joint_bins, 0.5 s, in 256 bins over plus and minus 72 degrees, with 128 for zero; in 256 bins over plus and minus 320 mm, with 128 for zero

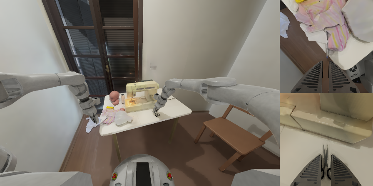R joints 14 -28 -100 -56 90 -56 3, 540 -148 18, 30 18 -94, 50 -87 0, 30. L joints -25 65 103 -86 -84 77 -9, 361 396 60, 6 -3 -100, -38 -92 0, 19. Base. Camera -125 24 592, 89 -1 -46, -1 -100 0

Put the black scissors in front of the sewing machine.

128 127 128 127 128 128 127 0 128 128 128 128 128 128 128 39 128 128 128
